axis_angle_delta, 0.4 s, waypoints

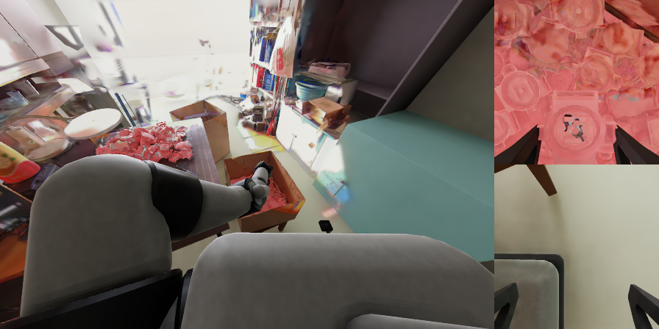R 242 -277 -282, 38 1 -92, 0 -100 -1, 89. L 560 -24 -263, 22 -17 -96, -64 -77 -1, 57. Base. Camera 65 62 440, 69 0 -72, 1 -100 1

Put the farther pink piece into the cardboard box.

right position: 0.0 0.1 0.0; rotation: 0.62 0.78 0.13 0.1; gripper: 8.9
left position: -0.1 -0.1 -0.5; rotation: 0.32 0.94 0.08 0.5; gripper: 5.1
base: 0.0 0.0 0.0
